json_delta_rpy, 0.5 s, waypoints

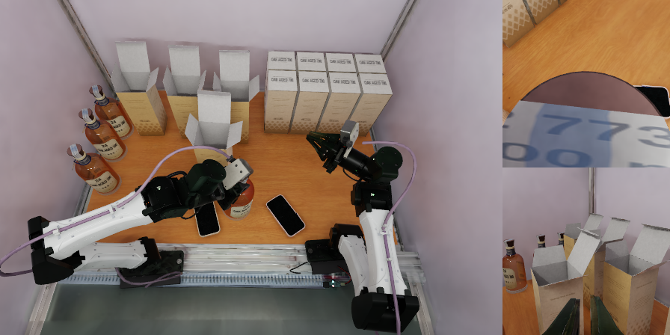R 219 -191 360, 60 79 10, 80 -60 -1, 7. L 150 1 266, 44 -67 -59, -85 -52 -5, 33. Camera -183 14 945, 48 -5 -87, -8 -100 2

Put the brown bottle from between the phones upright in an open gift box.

{"right": {"position": {"x": 0.1, "y": 0.0, "z": -0.3}, "grip": 0.08}, "left": {"position": {"x": 4.4, "y": -0.2, "z": 58.5}, "rotation": {"roll": -7.4, "pitch": -3.4, "yaw": 3.4}, "grip": 0.00}}
